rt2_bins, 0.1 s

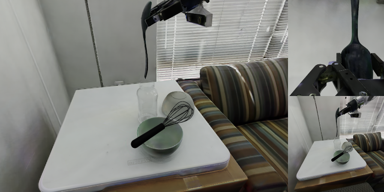R 719 91 384, 45 78 -43, -87 49 -1, 54. Camera 311 470 448, 65 -56 -51, -67 -74 -4

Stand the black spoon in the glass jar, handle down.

0 128 128 115 128 128 128 214
